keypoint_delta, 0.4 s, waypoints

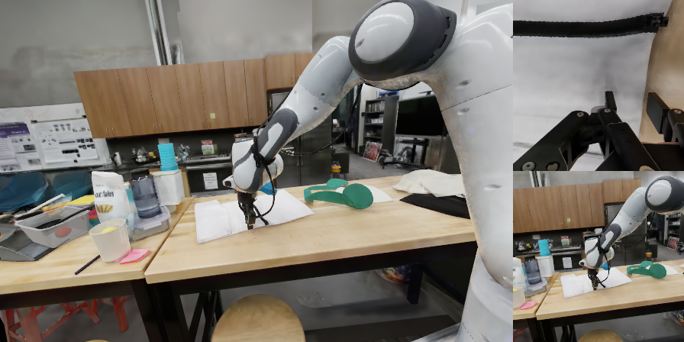R -66 387 664, -5 99 14, 27 15 -95, 37. Camera 411, -2 25 97, 100 9 0

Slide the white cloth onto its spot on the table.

R506506495515505464493494533
